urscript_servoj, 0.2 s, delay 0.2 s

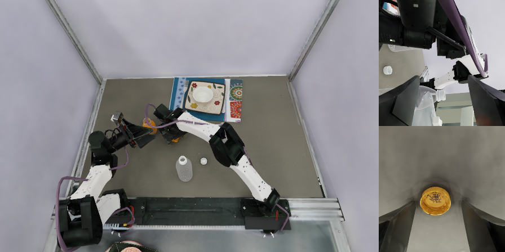R joints 51 140 120 -51 7 14, 335 87 17, 27 17 -95, 57 -82 2, 67. L joints 7 59 19 42 63 -84, 250 168 234, 56 -83 1, -12 -7 99, 71. Camera -141 -25 964, 50 4 -87, 1 -100 -4
servoj([0.8887, 2.4486, 2.0871, -0.8935, 0.1173, 0.2517]) # right
rq_move(59) # right
servoj([0.1223, 1.0242, 0.3291, 0.7299, 1.0960, -1.4580]) # left
rq_move(48) # left

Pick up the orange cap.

servoj([0.8950, 2.4586, 2.1111, -0.8769, 0.1229, 0.2642]) # right
rq_move(60) # right
servoj([0.1223, 1.0242, 0.3287, 0.7290, 1.0960, -1.4576]) # left
